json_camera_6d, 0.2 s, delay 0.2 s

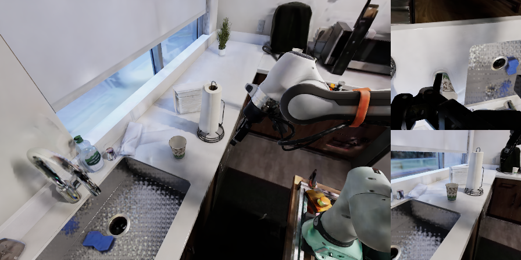R 151 31 706, -39 68 62, -41 48 -78, 87. Camera 805, 0 -70 -71
{"arm": {"position": [0.151, 0.031, 0.706], "rotation": [0.826, 0.556, -0.091, -0.407, 0.479, -0.778], "gripper": 0.087}}

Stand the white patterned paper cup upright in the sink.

{"arm": {"position": [0.071, 0.041, 0.776], "rotation": [0.790, 0.613, 0.024, -0.409, 0.555, -0.724], "gripper": 0.088}}
